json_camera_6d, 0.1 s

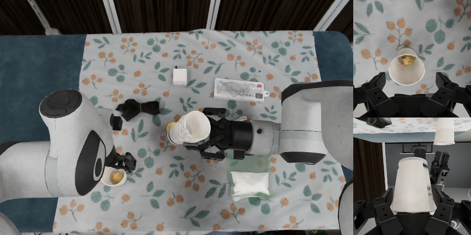R 33 36 686, -100 -8 4, -9 93 -36, 66. L -176 141 719, 5 51 86, 100 5 -8, 85. Camera 837, 0 -36 -93
{"right": {"position": [0.033, 0.036, 0.686], "rotation": [0.004, 0.362, 0.932, -0.091, 0.929, -0.360], "gripper": 0.066}, "left": {"position": [-0.176, 0.141, 0.719], "rotation": [0.083, -0.860, 0.504, 0.995, 0.047, -0.083], "gripper": 0.085}}

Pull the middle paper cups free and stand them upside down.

{"right": {"position": [0.033, 0.036, 0.686], "rotation": [0.004, 0.362, 0.932, -0.090, 0.929, -0.360], "gripper": 0.066}, "left": {"position": [-0.165, 0.104, 0.677], "rotation": [-0.196, -0.799, 0.569, 0.908, -0.367, -0.202], "gripper": 0.085}}
